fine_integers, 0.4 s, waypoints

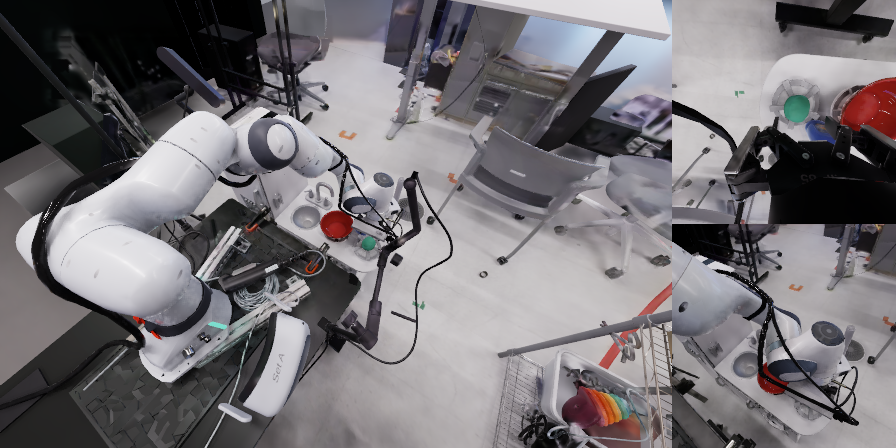R 618 -157 117, 0 0 -100, -17 98 0, 79. Camera 73 -372 1035, 45 33 -83, 60 -80 1
61830,-15670,11747,2725,-31254,29,7922

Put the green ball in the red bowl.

61945,-15715,4353,2724,-31252,-1,7933
